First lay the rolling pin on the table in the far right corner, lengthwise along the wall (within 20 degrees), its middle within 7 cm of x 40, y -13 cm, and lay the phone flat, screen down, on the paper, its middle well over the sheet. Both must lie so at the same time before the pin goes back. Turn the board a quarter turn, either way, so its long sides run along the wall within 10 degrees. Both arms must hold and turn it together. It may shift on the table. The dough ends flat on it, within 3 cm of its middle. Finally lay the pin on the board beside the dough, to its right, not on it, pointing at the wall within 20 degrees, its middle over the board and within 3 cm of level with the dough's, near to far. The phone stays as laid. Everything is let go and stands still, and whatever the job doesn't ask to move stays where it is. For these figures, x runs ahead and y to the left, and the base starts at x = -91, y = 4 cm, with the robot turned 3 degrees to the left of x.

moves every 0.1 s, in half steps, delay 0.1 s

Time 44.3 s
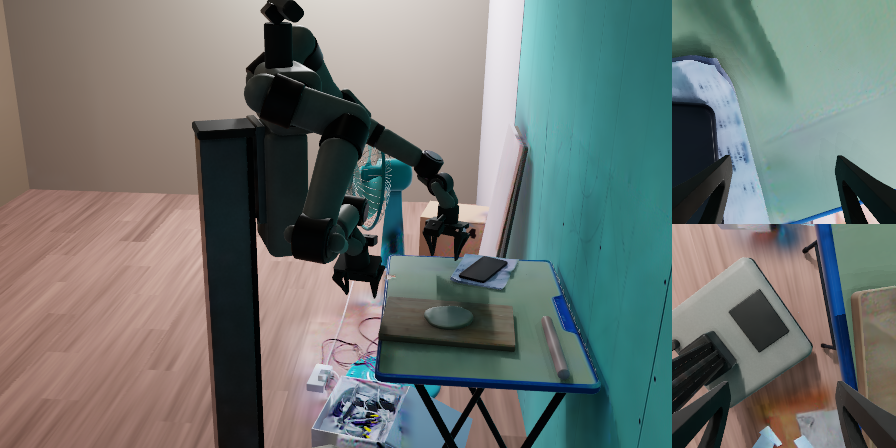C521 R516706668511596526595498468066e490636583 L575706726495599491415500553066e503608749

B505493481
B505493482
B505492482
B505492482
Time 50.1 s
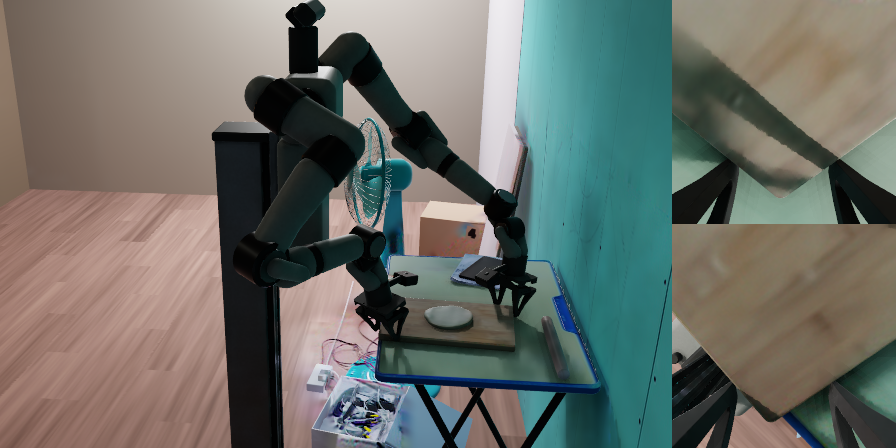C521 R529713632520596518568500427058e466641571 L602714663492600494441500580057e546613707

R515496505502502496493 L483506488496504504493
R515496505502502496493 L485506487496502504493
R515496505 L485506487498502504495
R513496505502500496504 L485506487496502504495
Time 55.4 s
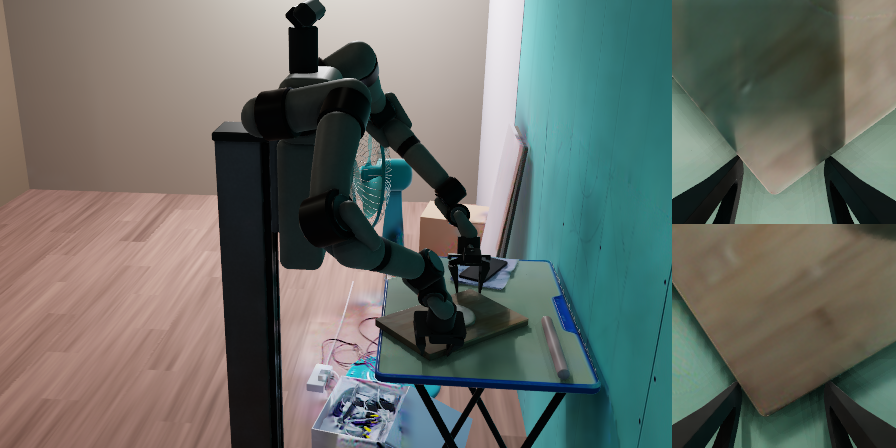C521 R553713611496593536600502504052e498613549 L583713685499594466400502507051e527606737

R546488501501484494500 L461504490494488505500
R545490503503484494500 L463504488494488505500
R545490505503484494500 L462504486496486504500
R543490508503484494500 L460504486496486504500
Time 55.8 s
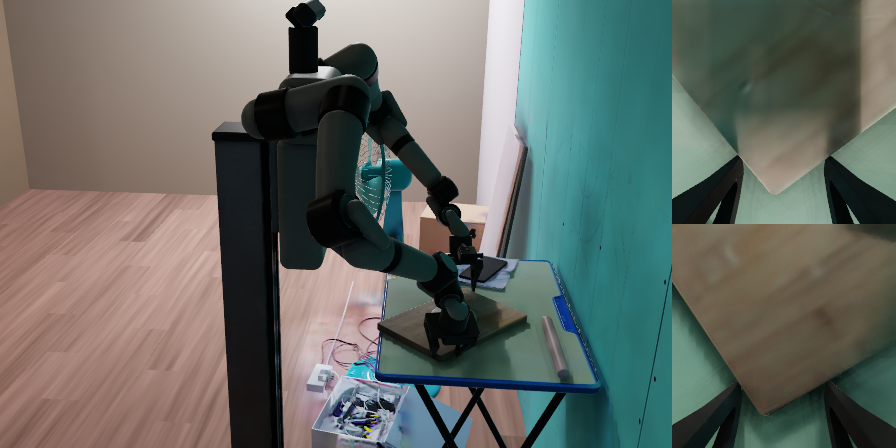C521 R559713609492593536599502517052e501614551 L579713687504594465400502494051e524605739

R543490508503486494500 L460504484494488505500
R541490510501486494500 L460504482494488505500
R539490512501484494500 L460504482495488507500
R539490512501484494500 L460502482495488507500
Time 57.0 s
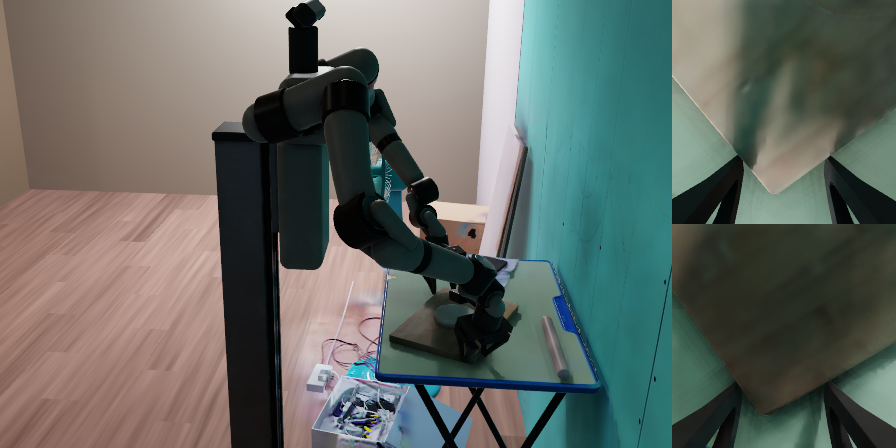C521 R573713607486595526589501546052e512617558 L568713688514594470407502464051e518604743

R531492523502484496500 L465500473498488504500
R531492523501484494500 L463500474496488504500
R529492525502486496500 L463500472497488506500
R527494527502486496500 L465500473497488506500
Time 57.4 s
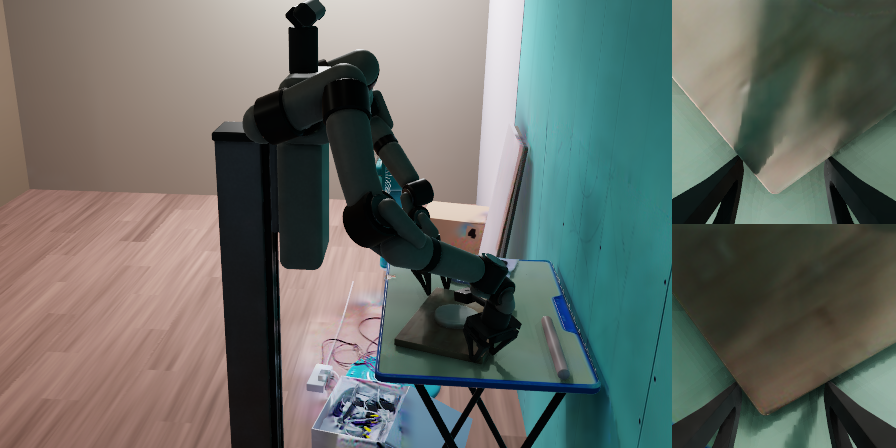C521 R578713608484596522583501556052e517618562 L564713687517595474412503453051e517605743

R529494527502484496500 L465500471497488506500
R525494530504484496500 L465500471497488506500
R525494530504484496500 L467498471496488504500
R523496530504484496500 L469498471496490504500
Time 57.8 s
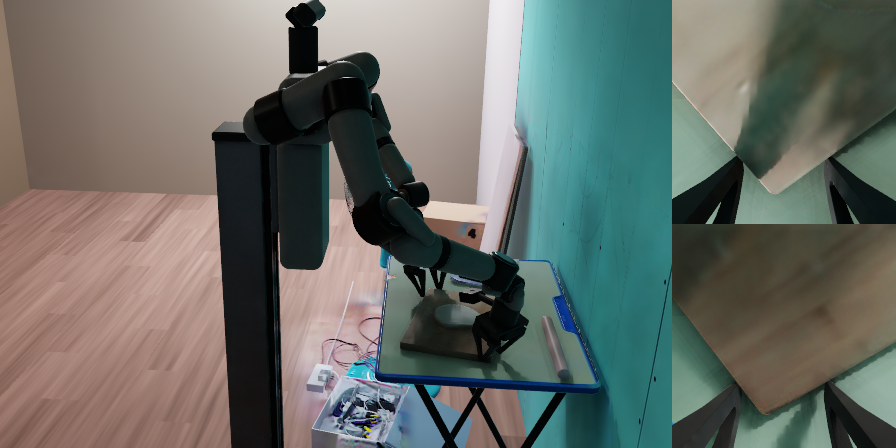C521 R583713609484597518577501563052e521618565 L560713686518596477416502446051e516606743

R523496530504486496500 L471498473496490504500e482522500
R517494528504492496500 L479496476496494504500e484520502
R513494529504492498500 L477498474496494504500
R513496529504488498500 L479498474496492504500
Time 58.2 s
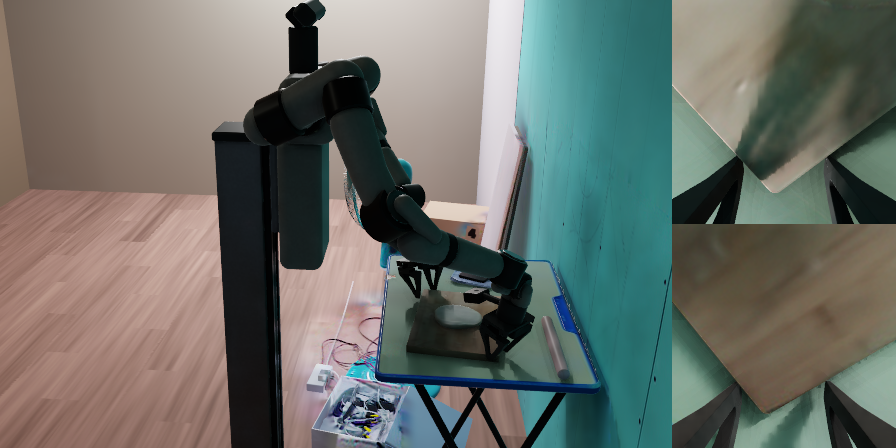C521 R586713610485598515572500569052e524618569 L556713685519596480421503439051e513609744

R513496529504490498500 L481498476496494504500
R511498525504490498500 L481498474494494505500
R510500521504488498500 L479496474494492505500
R508500521506492497500 L481496474494494505500
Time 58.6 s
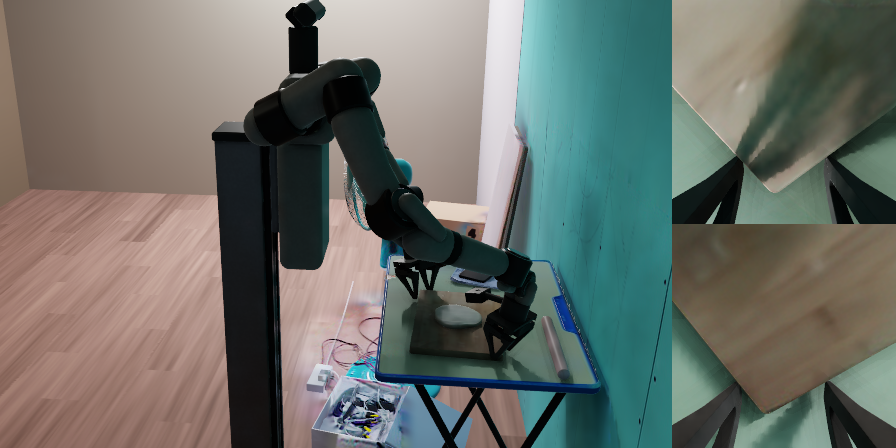C521 R589713611485598513567501574052e526618571 L554713684519596481424502434051e512610744

R504498522506498499500 L488496477e486518499
R500500518 L494496481e488516499
R500500518 L490498479
R498498520 L494496481
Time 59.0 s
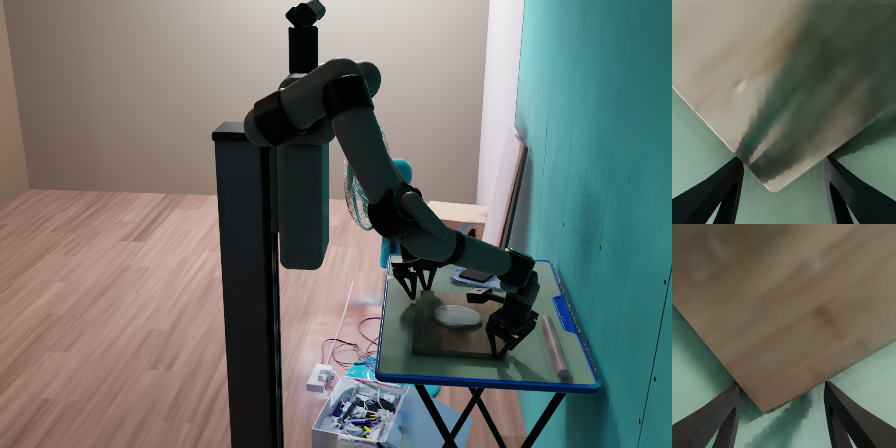C521 R589713611485598513566500575052e527618573 L553713684518597482426501433051e511612744

R500498520 L494496481
R500500518 L494496481
R498500518 L494496481
R498500516 L494496481
R500498516 L494496481
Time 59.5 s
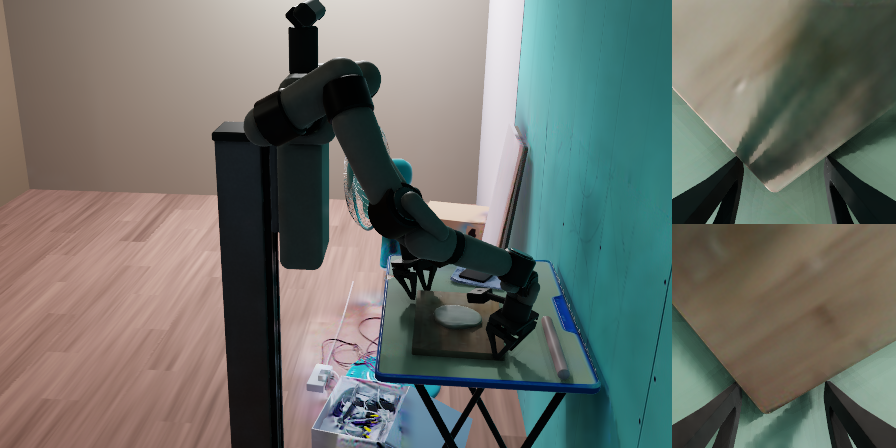C521 R589713611485598513567500575051e528618573 L553713683518597482425501433051e510612744

R500498516 L494496481
R498498516 L494496481
R498498516 L494496481
R500498516 L494496483
R500498516 L494496483
R500498516 L496496482
R506496503504498500521 L489494493496502500521
R513494491504498500521 L482492504496502500521
R508488485500500500512 L489486511498502500512
R504482477 L499480514
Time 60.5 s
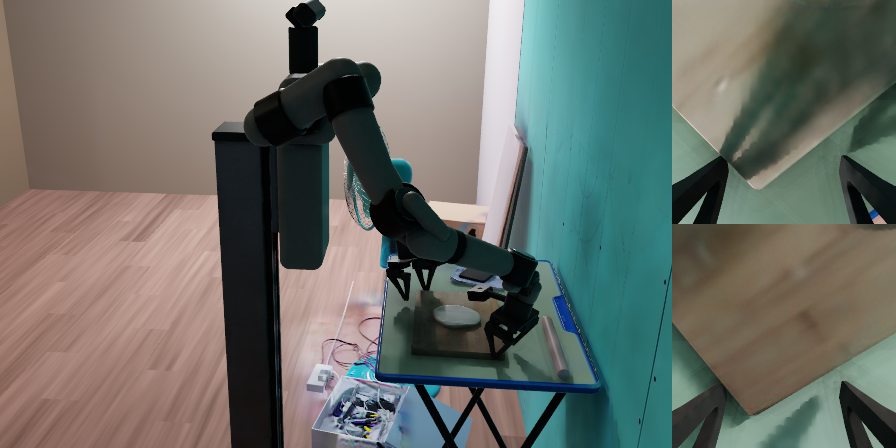C521 R590712613484597517565497576072e528618573 L550712682517596478425498434071e510610745

R504466479496504498500 L506468519
R508454479494506499500 L511456525504500500500e498464516
R519460474492516499500 L530456539510498501500e505466514
R527472471492526499500 L543464548512498503500
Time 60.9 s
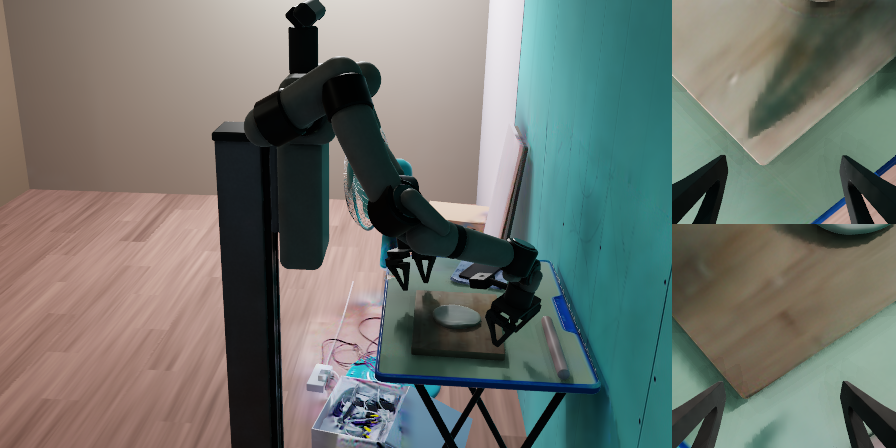C521 R593704615487597520569494572072e527616570 L551704684516596478425497434072e510605747

R532484479492534497500 L552472551513500505500
R537488484492538497500 L564472554514500503500
R539490488494538497486 L551480543512498503500
R539492488496538496486 L535486527508498501500
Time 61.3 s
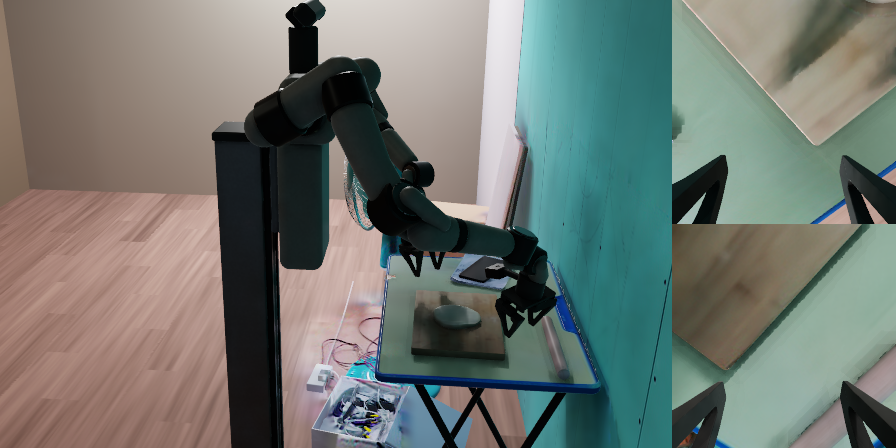C521 R600701614495598520585494553065e527616570 L560699692512598485425499434072e513601747

R540492494497540494494 L518494516
R537498492497540494500 L510498517
R533506491498538496500 L506500515
R533510489498540496500 L506500515
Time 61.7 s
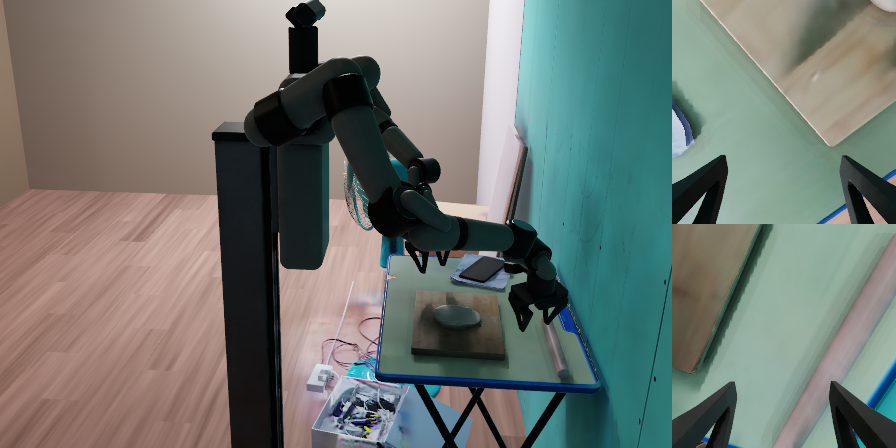C521 R608700616504598521595490528058e527618573 L562699692512598485425499434072e514600747

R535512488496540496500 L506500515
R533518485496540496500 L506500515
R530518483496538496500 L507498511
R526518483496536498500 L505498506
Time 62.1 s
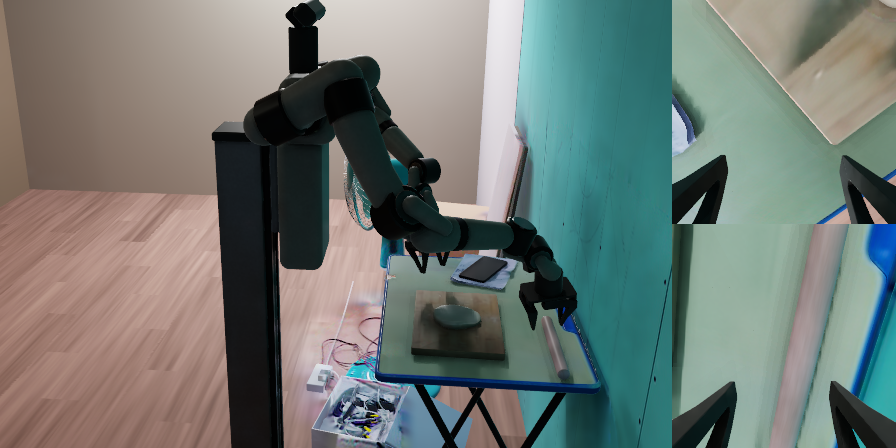C521 R615701618513597519599486502058e529621578 L562699693512598486425500434072e514600747

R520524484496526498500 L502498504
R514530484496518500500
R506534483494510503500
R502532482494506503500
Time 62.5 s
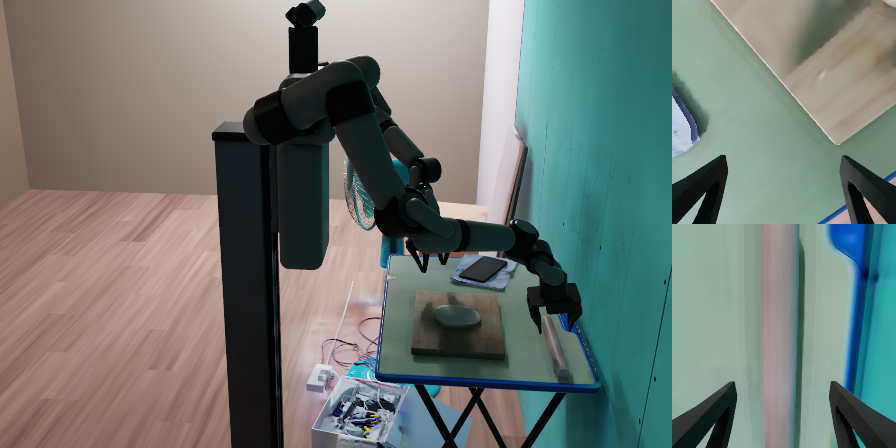C521 R619706619516597517598485489058e531623584 L562699693512598487425500434072e514600747

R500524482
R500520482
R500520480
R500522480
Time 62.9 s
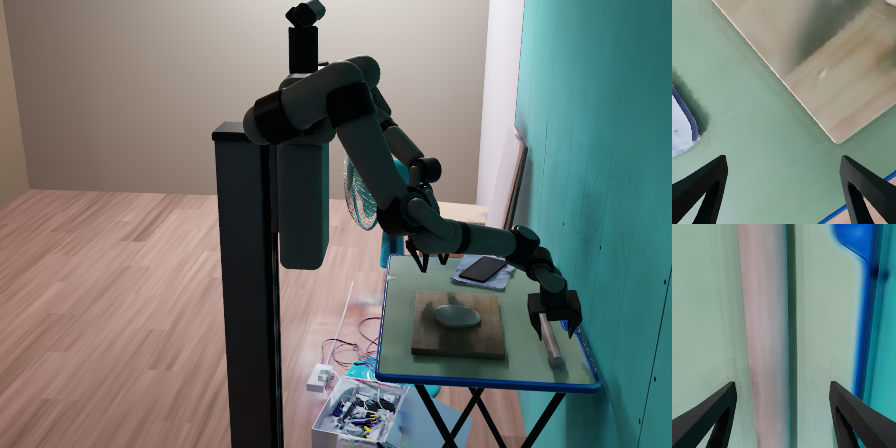C521 R620709620517597517598485489058e532624587 L562699693512598487425500434072e514600747

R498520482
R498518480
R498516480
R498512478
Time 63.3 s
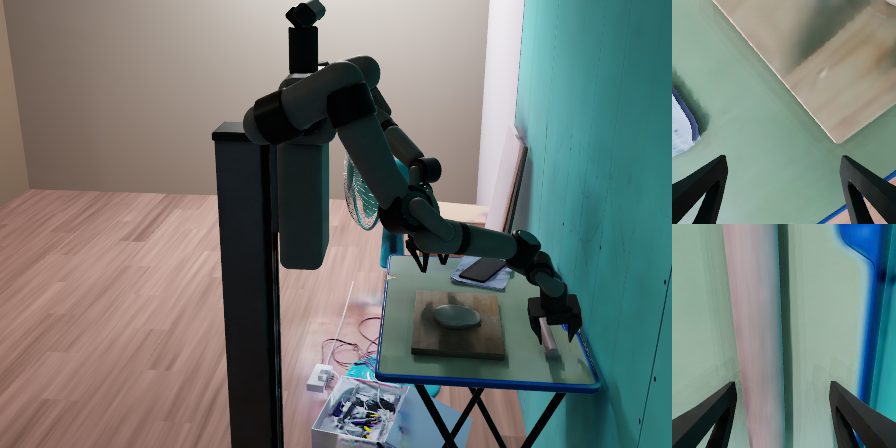C521 R620711620517597517598485489058e533624590 L562699693512598487425500434072e514600747

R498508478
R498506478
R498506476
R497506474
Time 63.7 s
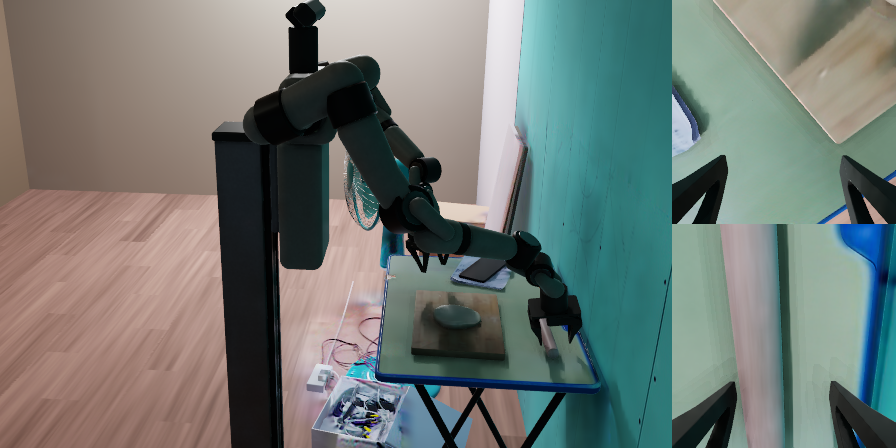C521 R620712621517597517598485489058e533624590 L562699693512598487425500434072e514600747

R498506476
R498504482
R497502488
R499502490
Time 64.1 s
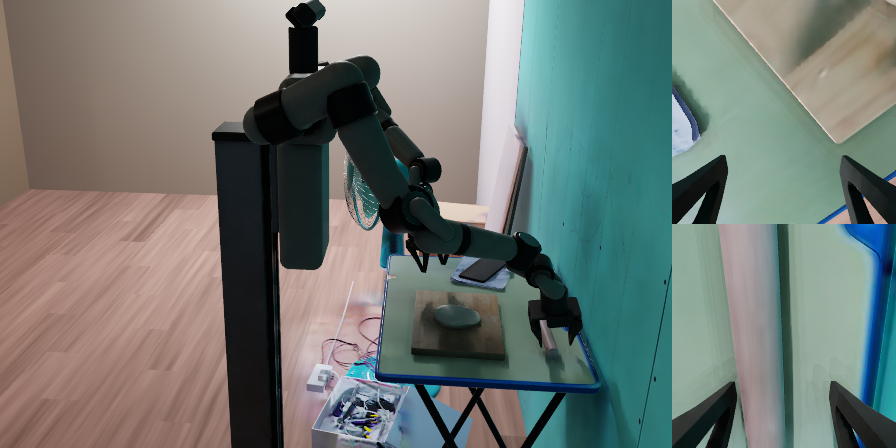C521 R620712619516597516598485488058e533624590 L562699693512598487425500434072e514600747

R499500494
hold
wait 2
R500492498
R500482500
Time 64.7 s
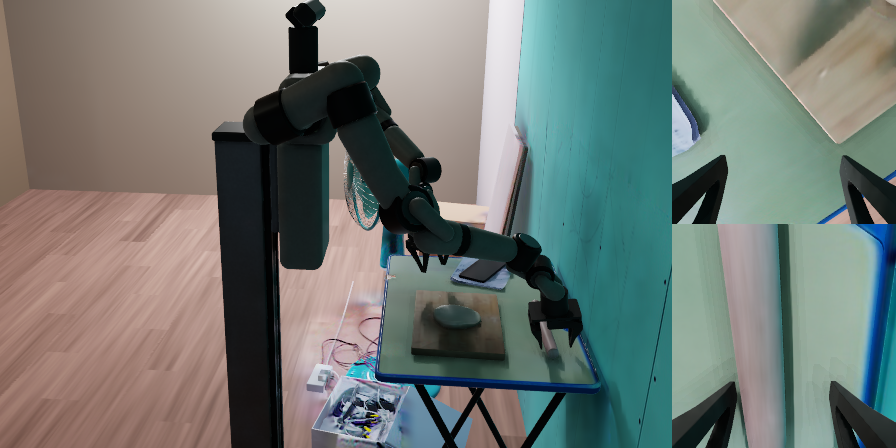C521 R620712618516597515598485488058e533624590 L562699693512598487425500434072e514600747

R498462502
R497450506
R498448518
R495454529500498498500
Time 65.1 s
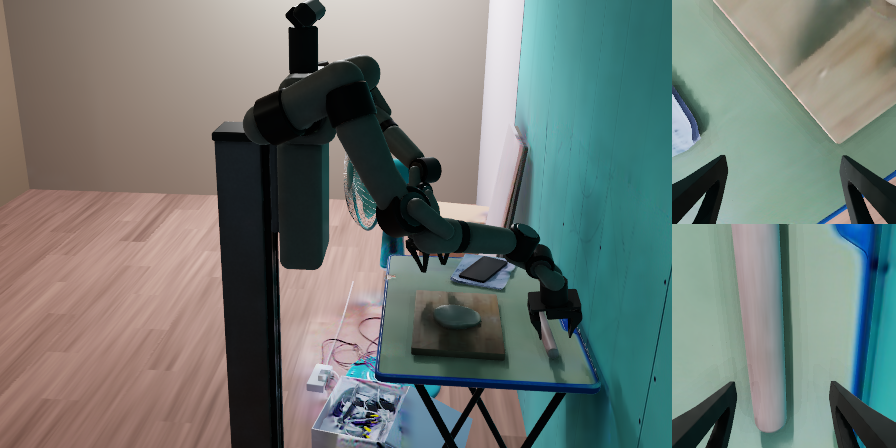C521 R619706618516597515598486488058e532623586 L562699693512598487425500434072e514600747

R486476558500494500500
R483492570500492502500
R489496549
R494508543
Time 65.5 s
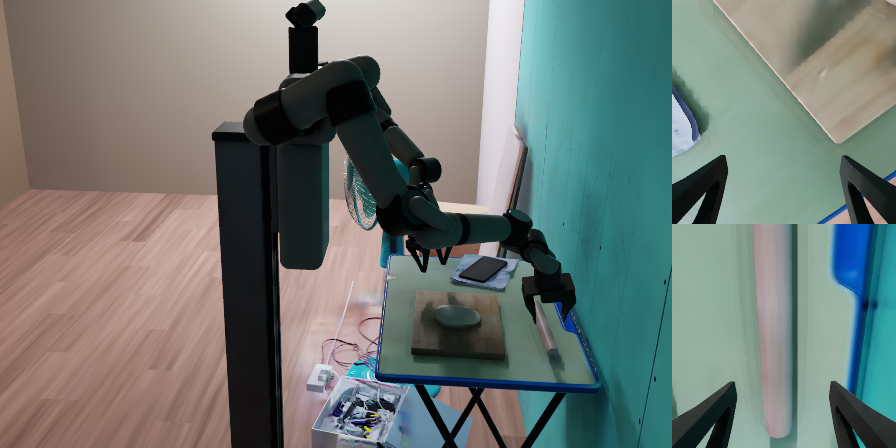C521 R617701630516597517599485492058e532623587 L562699693512598487425500434072e514600747

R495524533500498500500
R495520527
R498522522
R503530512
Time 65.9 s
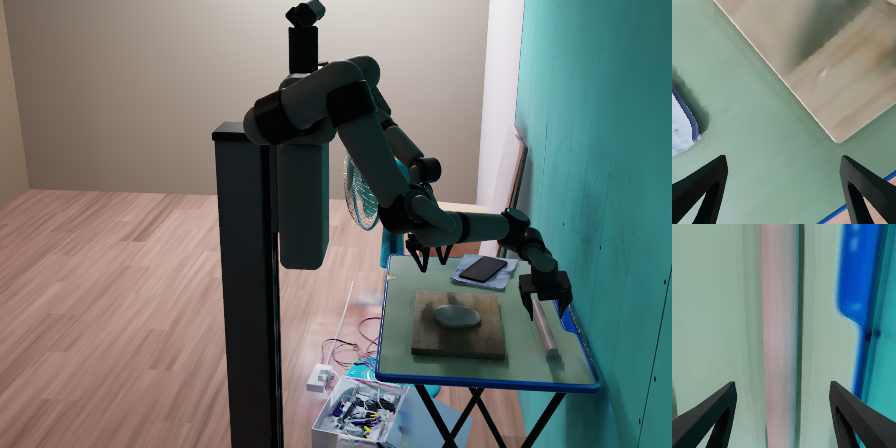C521 R617703633516597516599485493058e533624590 L562699693512598487425500434072e514600747

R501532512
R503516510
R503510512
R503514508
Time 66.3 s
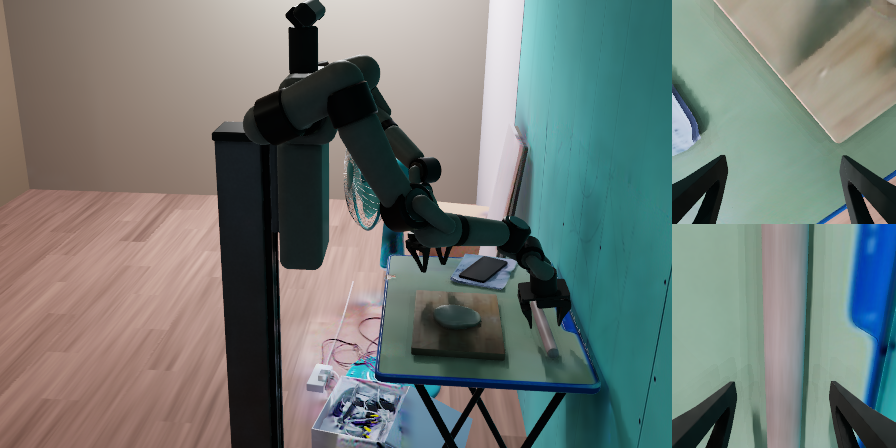C521 R618708634516597516599485493058e534624594 L562699693512598487425500434072e514600747

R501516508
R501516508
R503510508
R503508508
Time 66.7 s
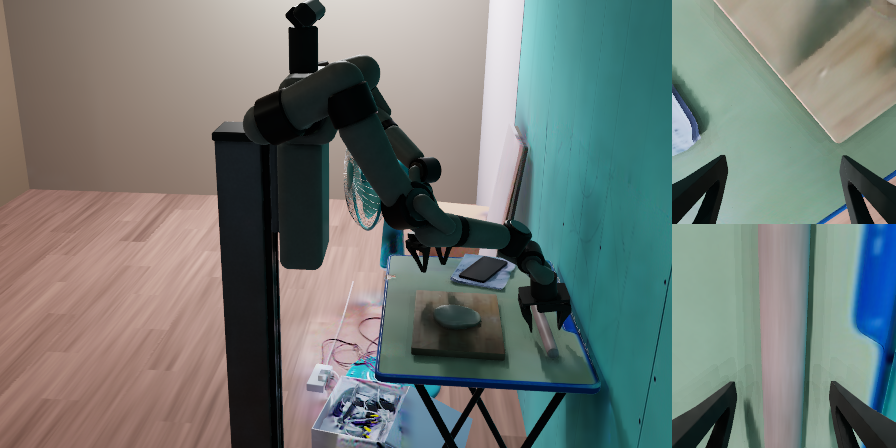C521 R618711634515598516599486493058e535624597 L562699693512598487425500434072e514600747

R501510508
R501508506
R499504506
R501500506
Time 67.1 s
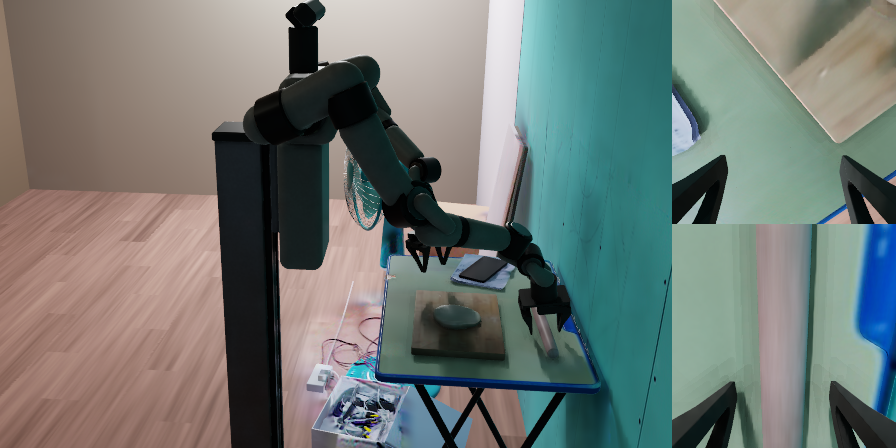C521 R618713635515598516599486493058e535624598 L562699693512598487425500434072e514600747

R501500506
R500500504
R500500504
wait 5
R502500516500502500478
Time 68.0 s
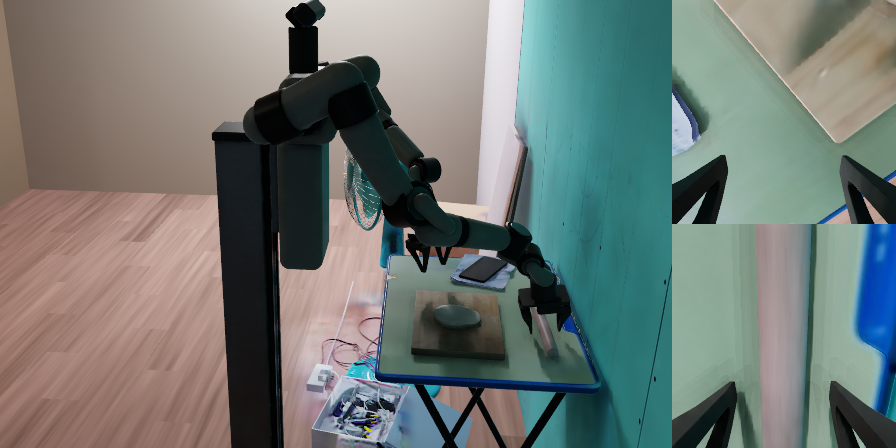C521 R618712635516597516599485493058e535624599 L562699693512598487425500434072e514600747

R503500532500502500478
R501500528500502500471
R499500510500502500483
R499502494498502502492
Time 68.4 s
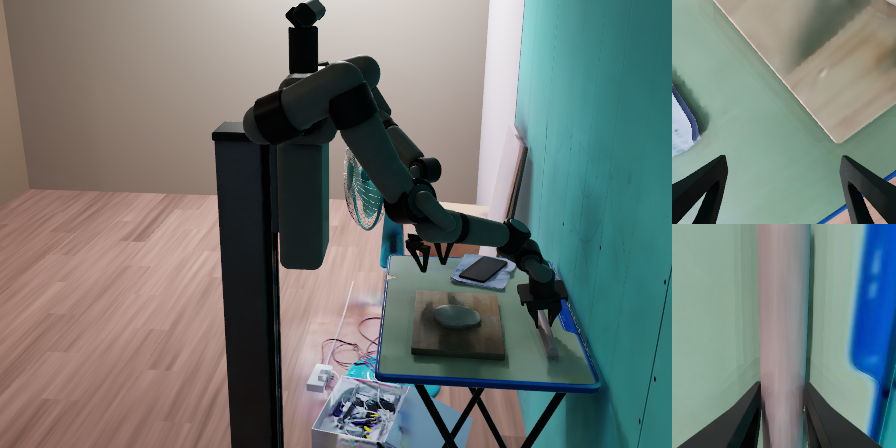C521 R619712641516597518599485493026e536624602 L562699693512598487425500434072e514600747

R499502490498502502492
R499502490498502502492
R499492492
R497484492
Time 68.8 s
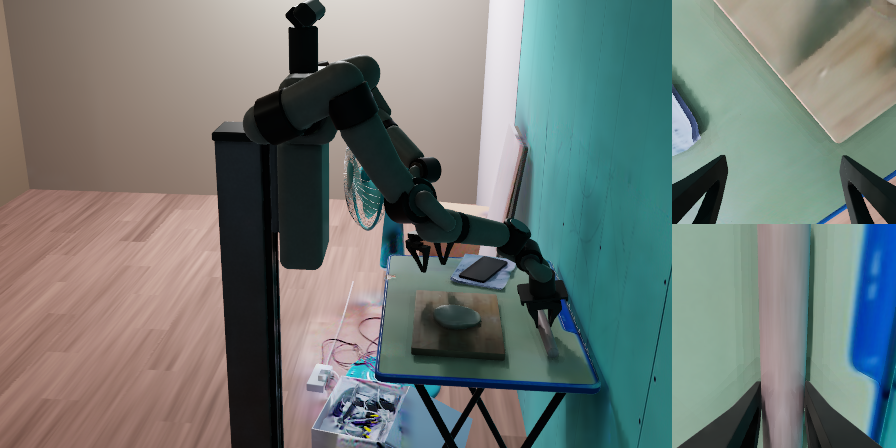C521 R619712640516597517599485492026e536624601 L562699693512598487425500434072e514600747

R495464492
R498446502
R494442501500488498490
R485448493498482498490
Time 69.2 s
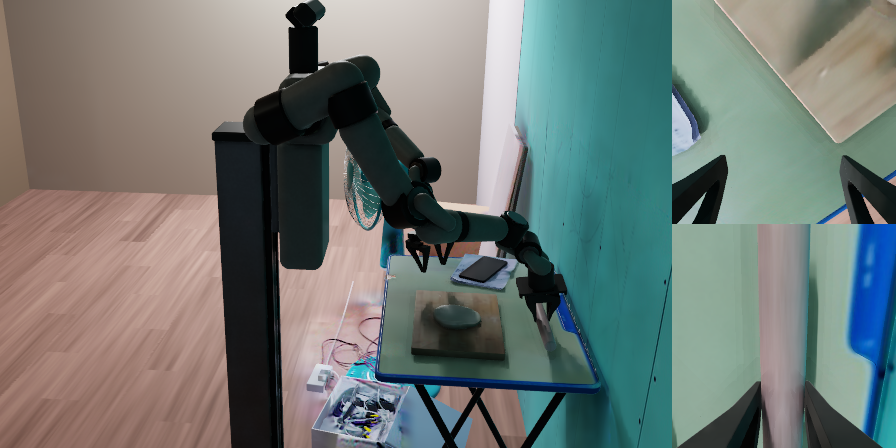C521 R617706640515597517599486493026e535624596 L562699693512598487425500434072e514600747

R464470484496472502490
R453484477494466505490
R448488479496460504490
R448484481496460502490
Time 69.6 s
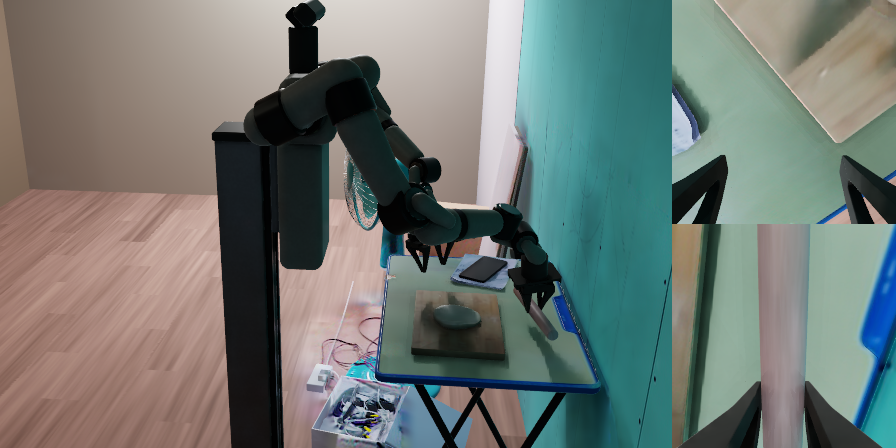C521 R610700637510598518598487513026e532621585 L562699694512598487425500434072e514600747

R448486481496460502490
R446490483496460504490
R446494481496460504490
R446494483498458504490
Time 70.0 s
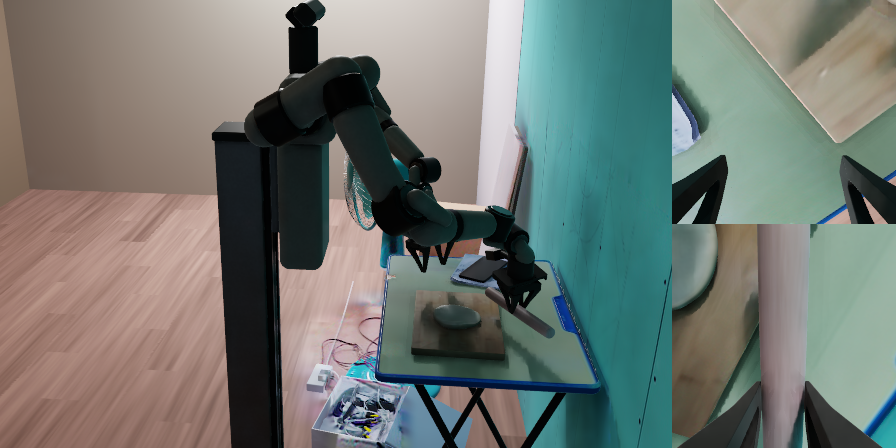C521 R598699633503598517590490543026e528617574 L562699694512598487425500434072e514600747

R446494483498458504490
R444494484496460502490
R444494484496460502490
R444494484496458504490
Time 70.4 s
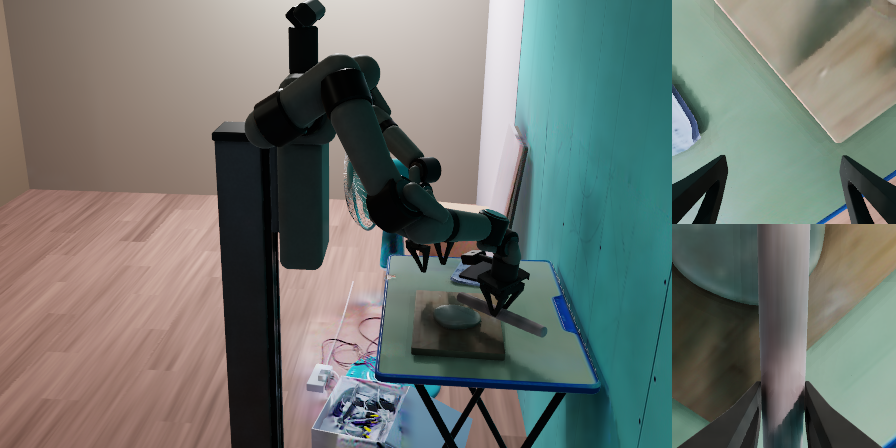C521 R588699631496599517576492564026e526613568 L562699694512598487425500434072e514600747

R448494479494458503490
R448494481496460502490
R448500487496458502490
R454504485496458502490
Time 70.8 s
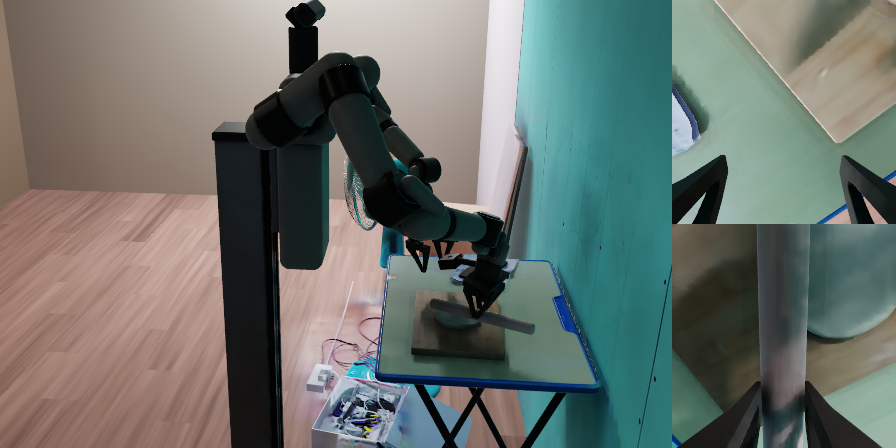C521 R577699627490599512555495583026e524609564 L562699694512598487425500434072e514600747

R461508488496460502490
R467514487496460502490
R471520487496462502490
R473522495498464504490
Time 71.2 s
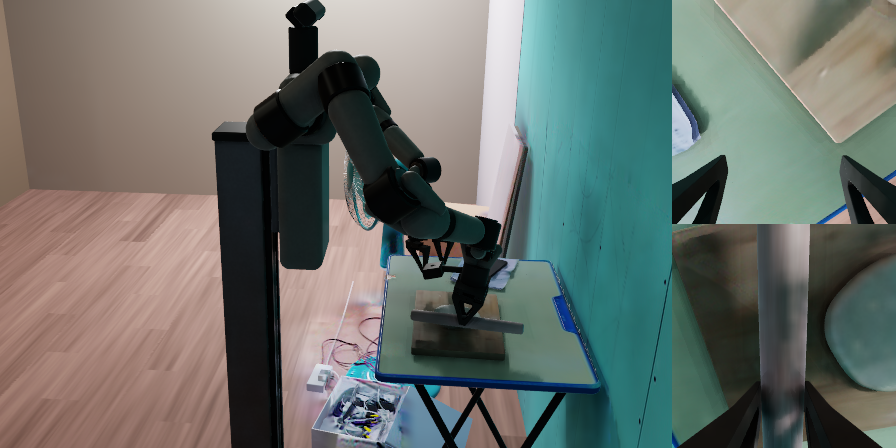C521 R568702623485599505527499596026e525608564 L562699694512598487425500434072e514600747

R482522504500474502490
R490524503500484500490
R490522503500492502490
R492520503
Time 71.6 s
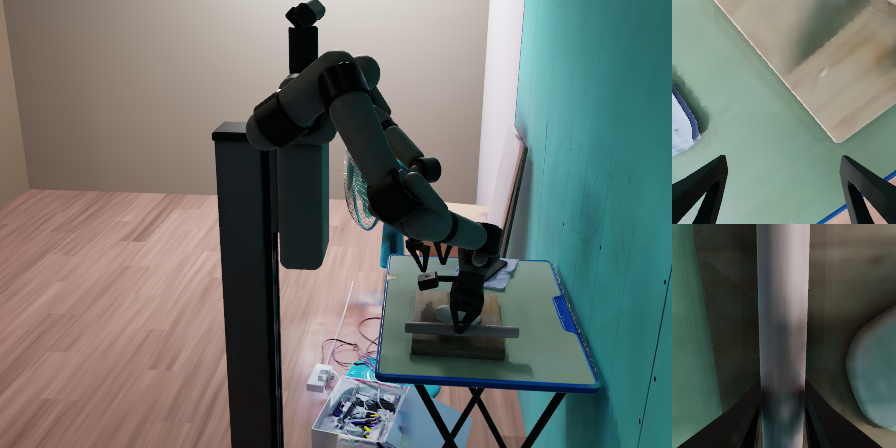C521 R567706622484599503515500599026e526609566 L562699694512598487425500434072e514600747

R493514507
R497508506
R496504504
R494504505
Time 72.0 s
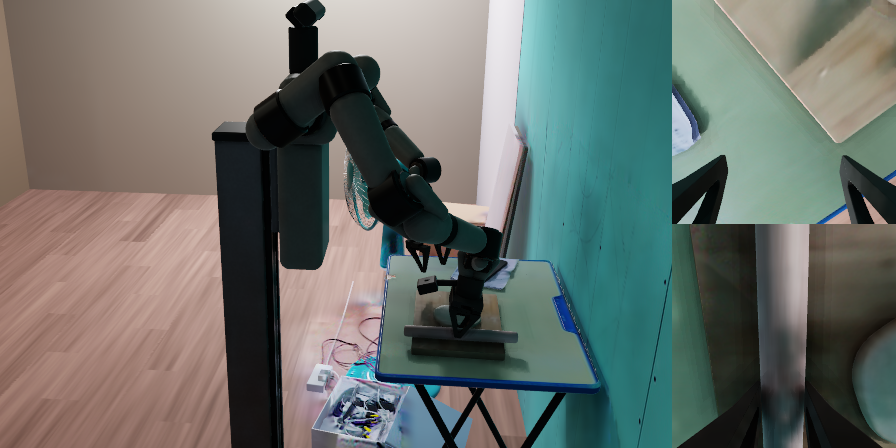C521 R567708623484599502514500599026e526610567 L562699694512598487425500434072e514600747

R494502505500500500533
R494502505500500500533
R498492502500500500524
R500482502500500500505
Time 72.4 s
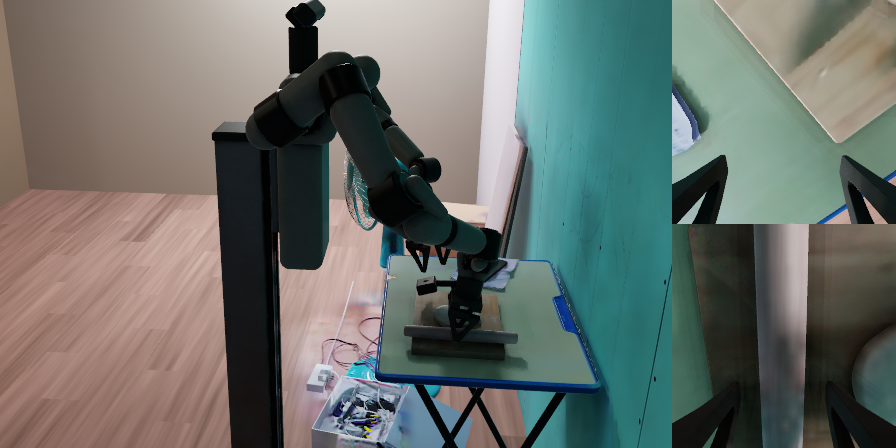C521 R566708623483599502514500599056e526610567 L562699694512598487425500434072e514600747

R500462502
R499448494
R502432480
R501426468
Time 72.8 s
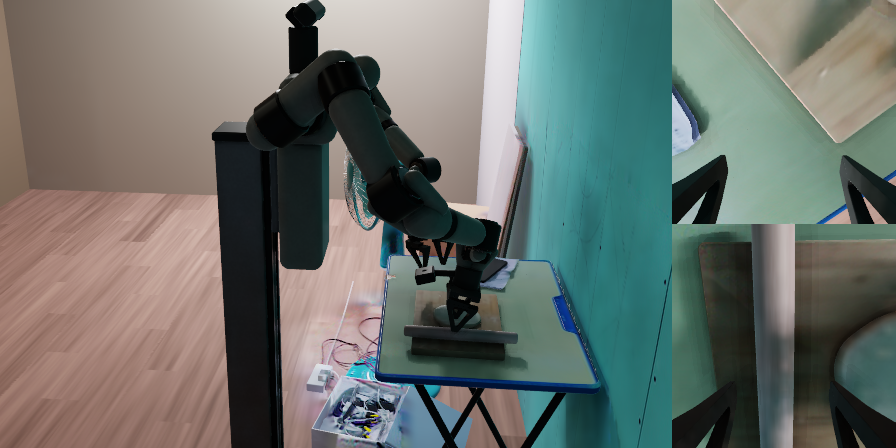C521 R565701624483598504514498599058e525606564 L562699694512598487425500434072e514600747

R495428454
R495430448
R494446456
R493462469
